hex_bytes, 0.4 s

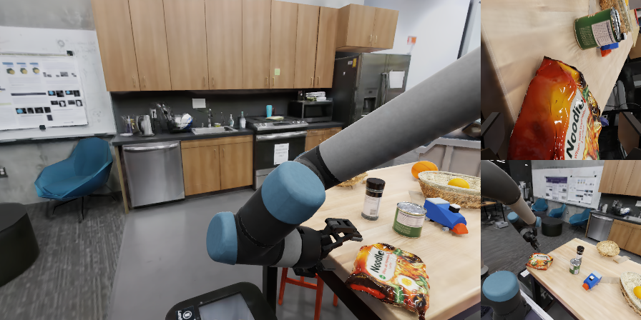R 212 337 410, 85 39 35, 46 -88 -12, 85. Camera 399, -1 30 95, 100 2 0

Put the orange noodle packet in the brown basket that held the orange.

7917F67CB7977FF6E3011
